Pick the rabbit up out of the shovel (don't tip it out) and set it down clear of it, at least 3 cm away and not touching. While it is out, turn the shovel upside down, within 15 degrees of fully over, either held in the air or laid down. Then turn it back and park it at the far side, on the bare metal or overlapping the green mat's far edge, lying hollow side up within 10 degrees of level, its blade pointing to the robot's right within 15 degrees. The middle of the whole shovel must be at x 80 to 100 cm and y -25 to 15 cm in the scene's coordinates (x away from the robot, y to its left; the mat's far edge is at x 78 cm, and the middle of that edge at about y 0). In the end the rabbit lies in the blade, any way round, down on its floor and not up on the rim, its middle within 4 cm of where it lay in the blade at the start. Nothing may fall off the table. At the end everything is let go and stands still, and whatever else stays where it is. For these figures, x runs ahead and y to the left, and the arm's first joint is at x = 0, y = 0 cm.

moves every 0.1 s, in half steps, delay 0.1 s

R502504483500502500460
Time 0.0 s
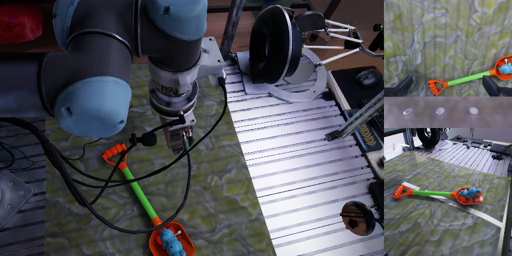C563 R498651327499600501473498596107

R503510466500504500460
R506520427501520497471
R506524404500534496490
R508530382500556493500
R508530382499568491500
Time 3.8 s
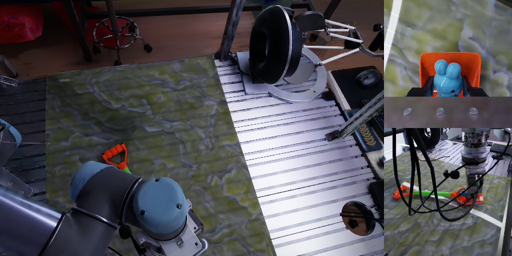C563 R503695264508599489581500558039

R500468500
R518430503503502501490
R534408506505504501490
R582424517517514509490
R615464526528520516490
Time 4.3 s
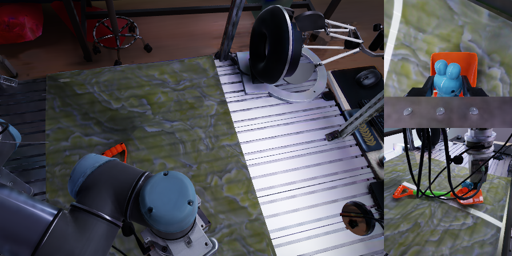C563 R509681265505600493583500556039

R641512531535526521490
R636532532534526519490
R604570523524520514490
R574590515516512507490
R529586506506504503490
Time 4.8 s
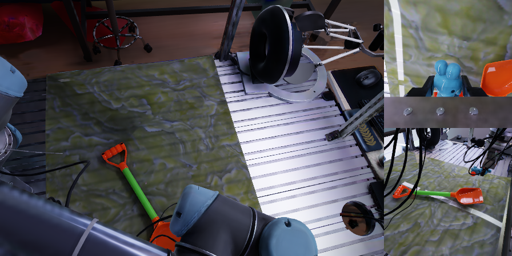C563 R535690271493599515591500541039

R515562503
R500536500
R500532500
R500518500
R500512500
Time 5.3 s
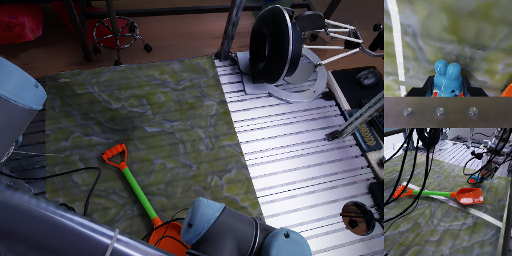C563 R537699271493598516592500540039

R500504500
R500504500
R500504500
R500504500
hold
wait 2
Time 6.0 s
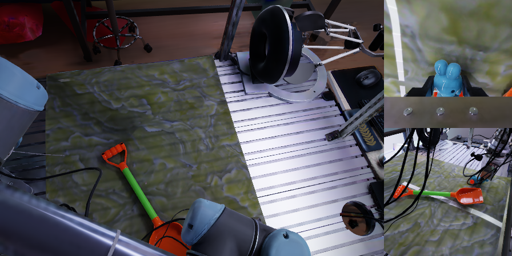C563 R537700271493598516592500540039

hold
R500498500500500500524
R500498500500500500524
R501480497500500500521
R503464494
R487424494
R472394496499498498500
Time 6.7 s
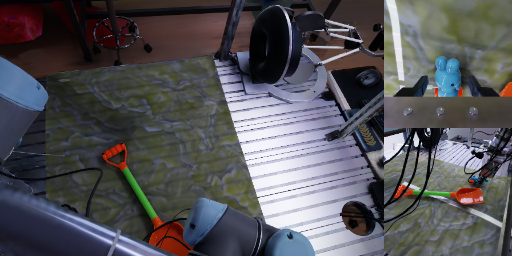C563 R537695271492598517592501540062

R423408519499492498500
R388442538499488498500
R357478556500484500500
R358486557499482498500
R359494559499480498500
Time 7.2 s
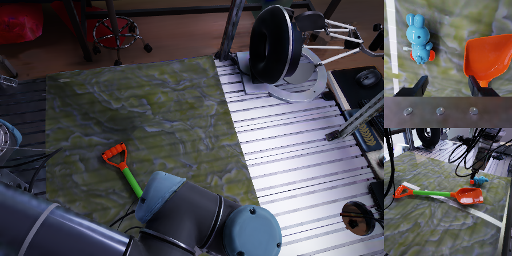C563 R513683279491598516587500548062

R359496559499482498500
R368508556500486500500
R375520552500490500500
R421534532
R459540517
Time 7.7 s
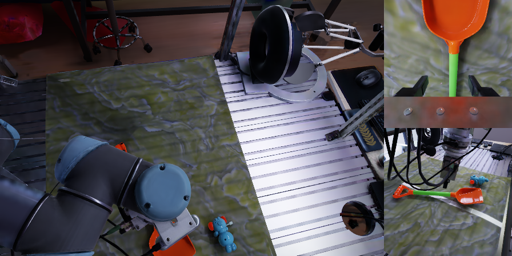C563 R484686291490598514582500557062

R493528504
R495514503
hold
hold
R497520502
R496538505
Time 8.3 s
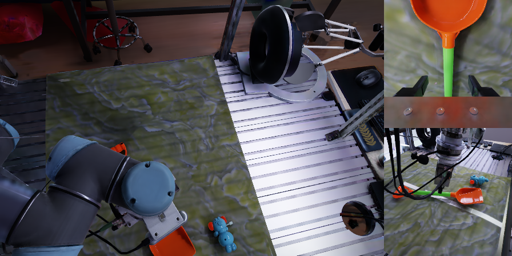C563 R483690291490598514582500557062

R493556508
R493558508
R495548507
R498534504
R499514503
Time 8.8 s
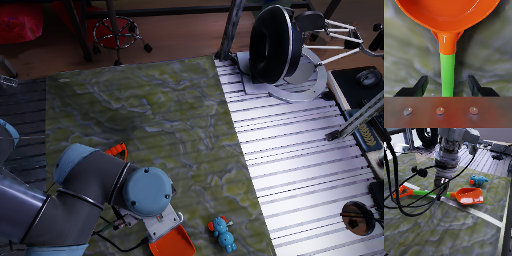C563 R482701293490598514582500557062

R498506501
hold
hold
R501500502500500500460
R500500500500500500460
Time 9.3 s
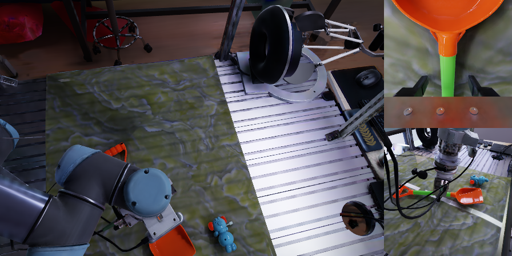C563 R482702293490598514582500557049

R500500500500500500460
R500500500500500500471
R500500500500500500483
R500500500500500500483
R500500500500500500483
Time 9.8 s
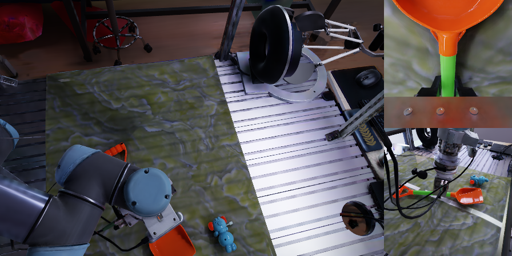C563 R482702293490598514582500557018

R500482500
R500466500
R502420499501502495490
R504390500502504492490
R512356500506508475490
R518350503509514464490
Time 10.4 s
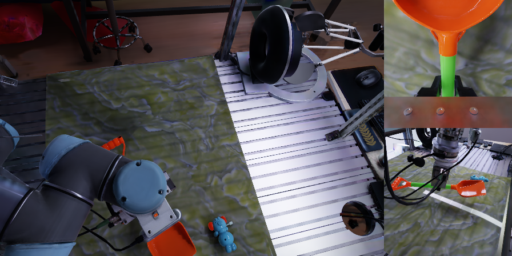C563 R483685293495599516583495556018

R540352505515518447490
R559366510520520442490
R583380512522518439490
R594386515523518440490
R609396515524518442490
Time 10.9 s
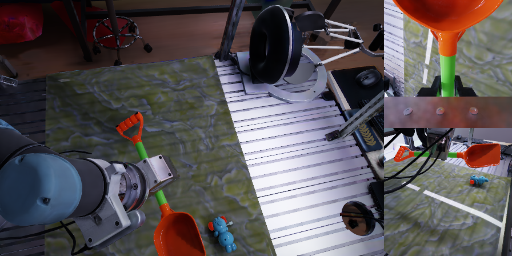C563 R497655295540587528578452539018

R614400517525516444490
R619404518527514443490
R618406517528510444490
R617410515528508444490
R619408514527506443490
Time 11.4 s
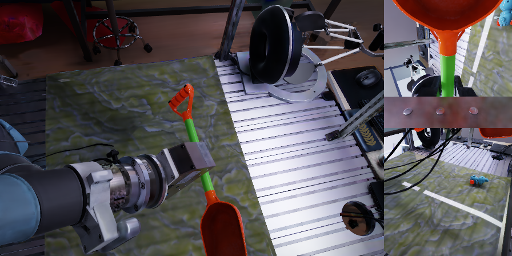C563 R524632299576553537550416518018

R614410512527504438490
R604412511524502438490
R564444507515500459490
R552440502512500456490
R528462500508500470490
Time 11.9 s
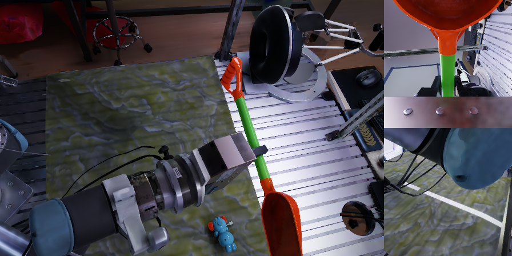C563 R543615301590513541513401503018

R544440500512498449490
R530432496513498439490
R528412488518498420490
R493420481520498419490
R475426477520498419490
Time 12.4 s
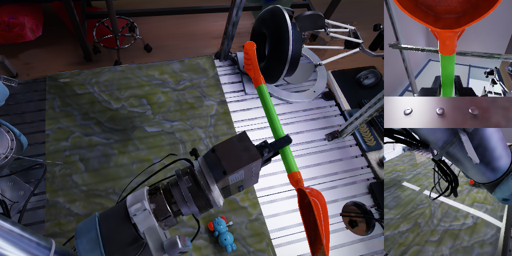C563 R549599299583462540462408492018

R454440473519498417490
R445446474519498417490
R441458474519498417490
R442462476517500418490
R455476482516500421490
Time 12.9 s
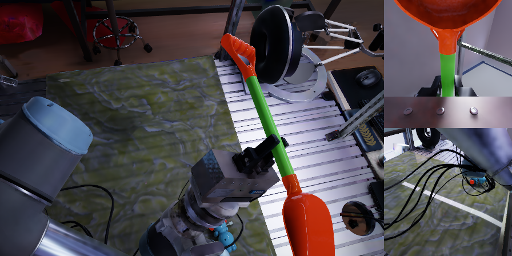C563 R537586293541414532414452480018

R464484486515500426490
R481494495513500446490
R489498497508500463490
R497502499504500484490
R500502500500500493490
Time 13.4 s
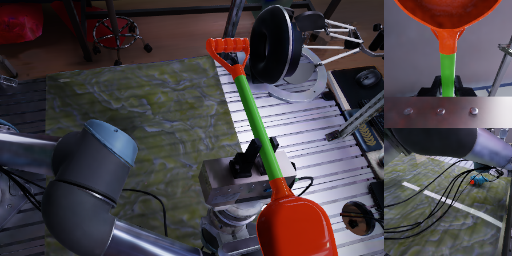C563 R532584292503403524403492478018

hold
hold
hold
hold
R502498499499500510490
R502500499497500518490
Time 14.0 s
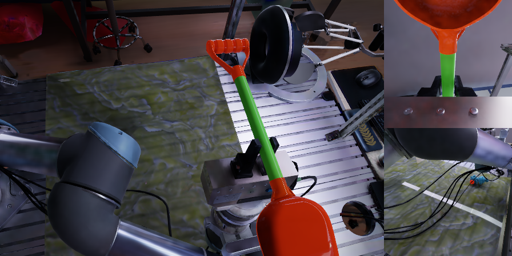C563 R533585292504403524403490478018

R507502505493500539490
R509504511488500551490
R521512520485500569490
R528520525483500575490
R539532535484500579490
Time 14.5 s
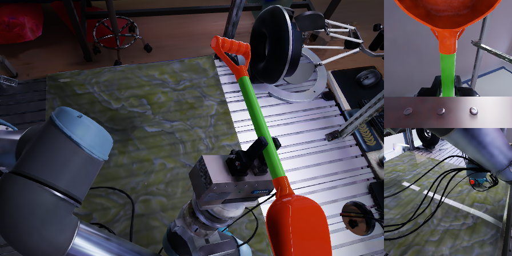C563 R537588294545416532417448481018

R542538540483500577490
R549548548483500577490
R550554550483500577490
R550562554483502575490
R548566555482502573490
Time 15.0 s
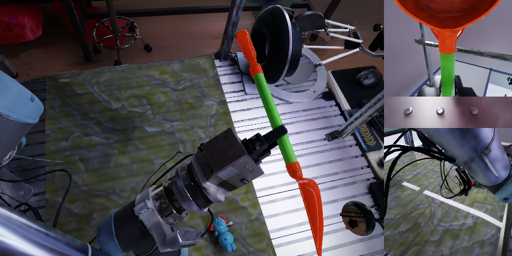C563 R549600304584463540463407491018

R548574558482500573490
R547580556482500573490
R542586556482500573490
R541590555482502573490
R536592553484500572490
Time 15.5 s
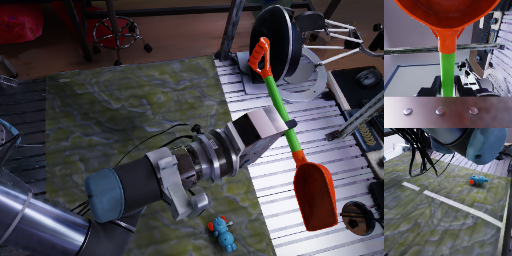C563 R560619316589521540521402504018

R535594552483500570490
R528600548483500570490
R526604545481500571490
R522614538481500571490
R521614536483500570490
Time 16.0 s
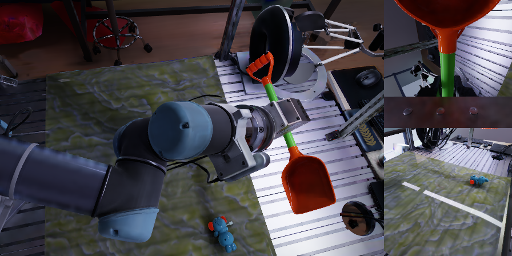C563 R566643327562571534570431516018

R515618530483500570490
R512620528483502570490
R507628519484500567490
R505632516484500565490
R501642509486500552490
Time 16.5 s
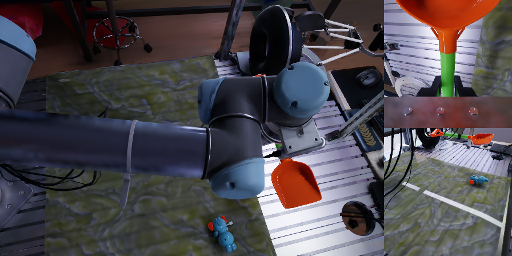C563 R569670332515596522595480522018

R500646507489500541490
R498632504494500525490
R501608502498500513490
R498572501
R499550503
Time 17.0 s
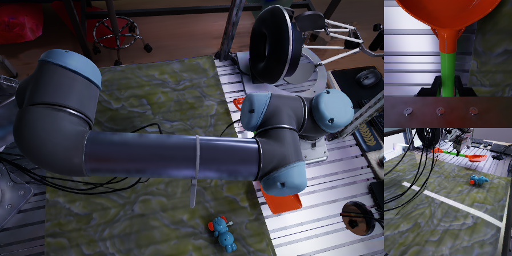C563 R569697333496598517597500522018

R501530502
R500528500
R498518501
R498510501
hold
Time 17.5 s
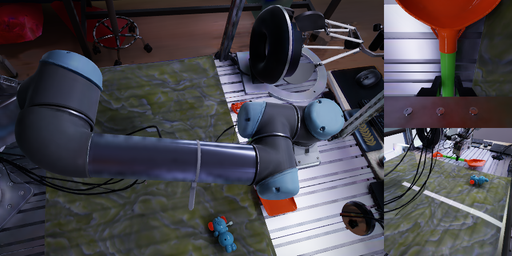C563 R569701333496598517597500522018

hold
R501502502500500500540
R500500500500500500540
R501484497500500500540
R501468495500500500521
R500428479500500500507
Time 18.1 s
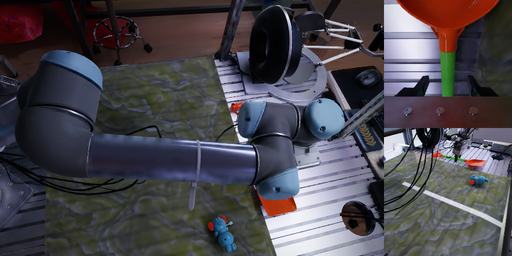C563 R569699332496598517597500522065

R495400464
R475404425500494500500
R456424396499490498500
R437462372497486499500
R436478371497486499500
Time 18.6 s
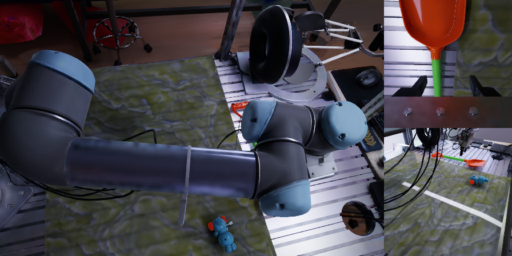C563 R562683315495598517596500527066

R434492367497484499500
R434492367499484498500
R432492368499486498500
R433492370499488498500
R436502375499492498500
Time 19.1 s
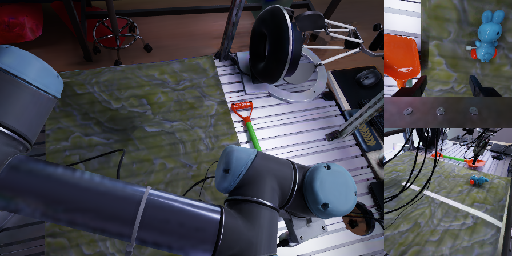C563 R547683285493599515593501538066

R439510383499494498500
R460522424
R479530459
R497522490
R497508495
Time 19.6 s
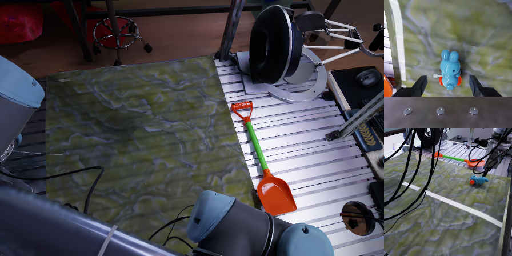C563 R539688270493599515591500540066

hold
hold
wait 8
R499518503
R498538504497498499500
R497556506
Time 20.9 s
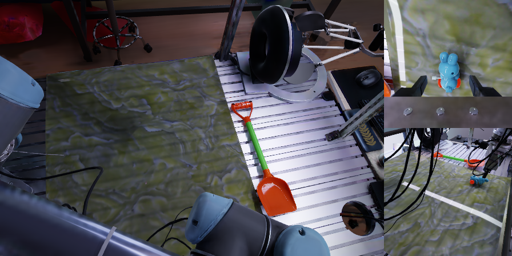C563 R538690270494599514591500541066

R496560509
R498546508
R497538506
R499522505
R498516504
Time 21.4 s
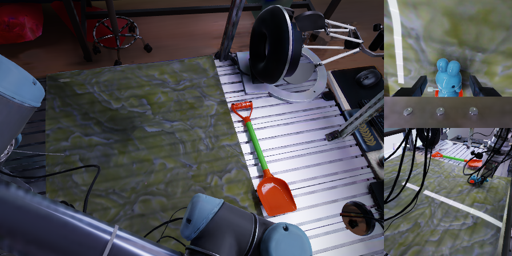C563 R538699271494599513591500541066

R499508503
R499508503
R501506502
R501506502
R501504502
hold
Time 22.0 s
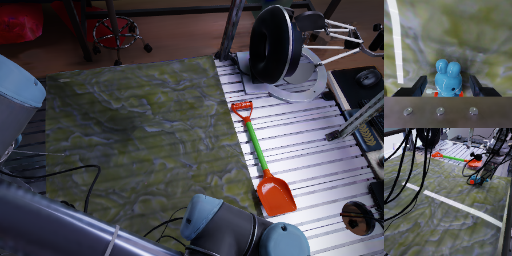C563 R538700271494599513591500541066

hold
hold
R500502500500498500460
R500500500500498500460
R500500500500498500460
R500500500500500500462
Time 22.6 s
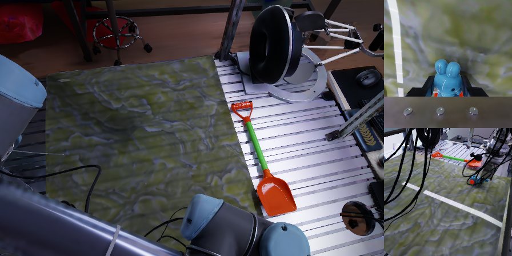C563 R538700271494599513591500542039

R500500500500500500462
R500500500500500500462
R500486500
R500470500
R504432502
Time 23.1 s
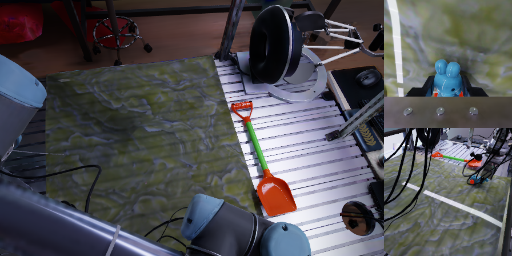C563 R538699271493599513591501542039

R509400504499502498490
R543392526490508494490
R573408546483512491490
R603446570475516489490
R609478573472518491490
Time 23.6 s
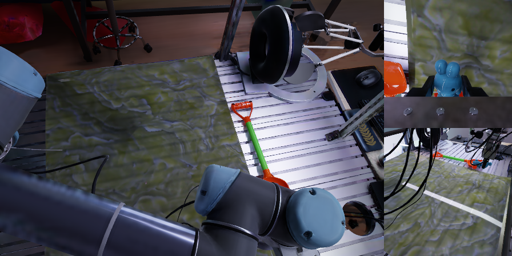C563 R549679278498600505593500536039

R617498578472518491490
R619500577474518492490
R607516572483512494490
R597528566489508497490
R558540540
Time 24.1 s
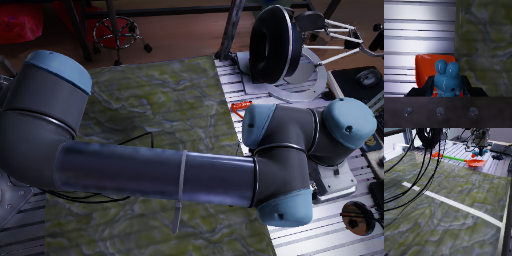C563 R574681295503599487597500525039

R530540520
R501528502
R503510501
hold
R500496500
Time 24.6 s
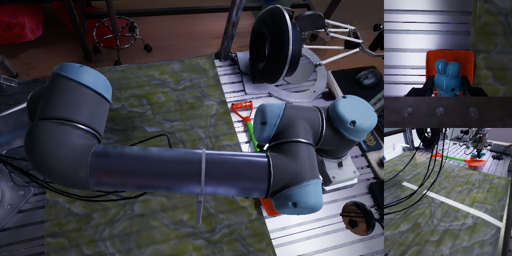C563 R578687297503599487597500525039

hold
hold
R502494499
R502494499
R500496500
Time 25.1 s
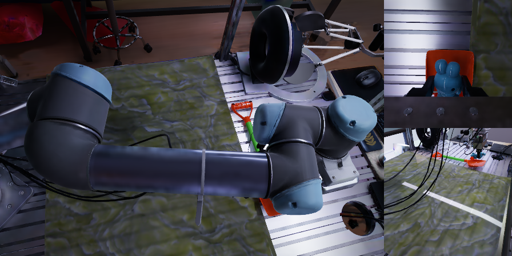C563 R578686297503599487597500525039

hold
hold
hold
hold
R499512503
R498528504
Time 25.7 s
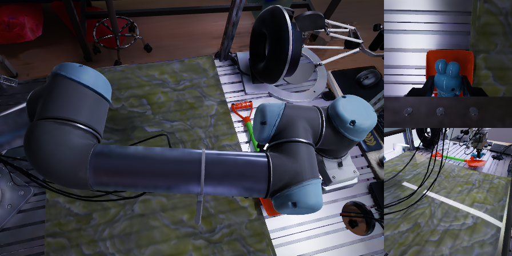C563 R578687297503599487597500525039

R498540501
R499542498
R501534497
R500528496
R500514496
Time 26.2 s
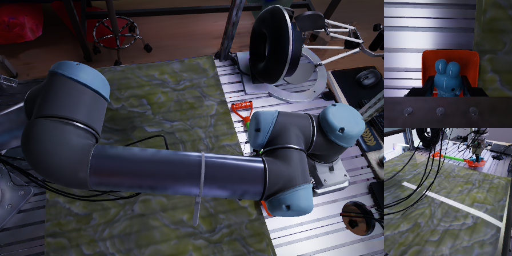C563 R577695298503599487597500525039

R499508498
hold
hold
hold
R499500498500500500522
R500498500500500500522
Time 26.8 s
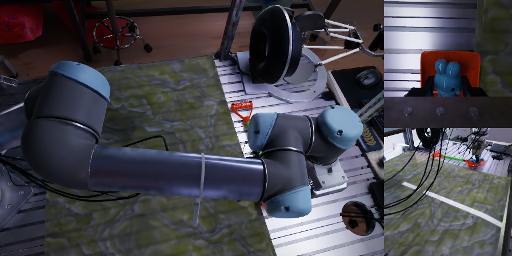C563 R577695297503599487597500525041

R499480503500500500519
R499464505
R484424509
R470394513
R434390510
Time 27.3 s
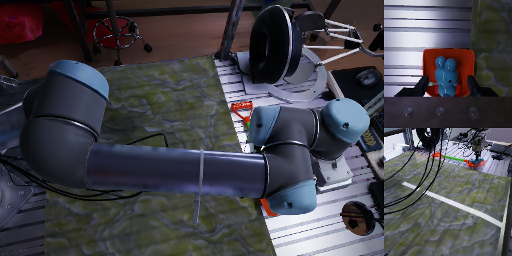C563 R575684298503599487597501524060

R407410508
R409446502
R436464501
R471488498
R486496499
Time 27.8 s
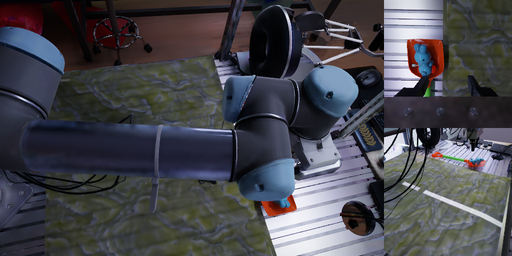C563 R559671299503599487597500525060

hold
hold
hold
hold
hold
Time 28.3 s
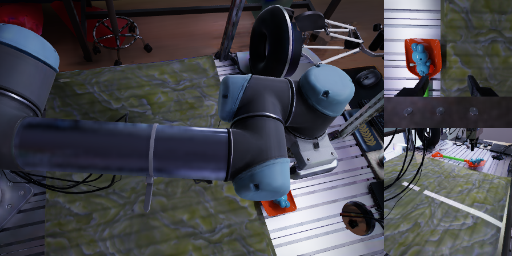C563 R559671299503599487597500525060

hold
hold
hold
hold
hold
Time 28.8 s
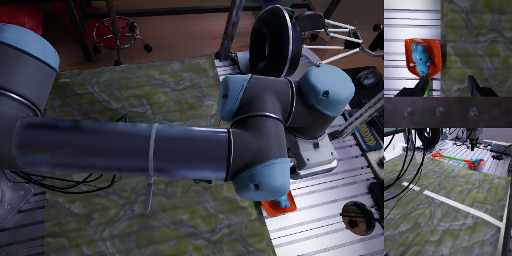C563 R559671299503599487597500525060

hold
hold
hold
hold
hold
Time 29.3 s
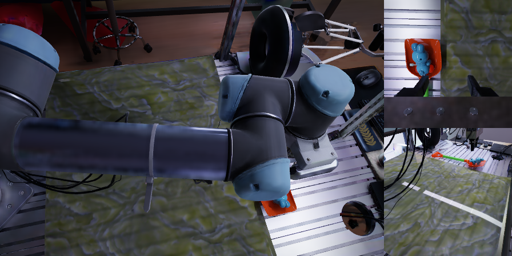C563 R559671299503599487597500525060

done
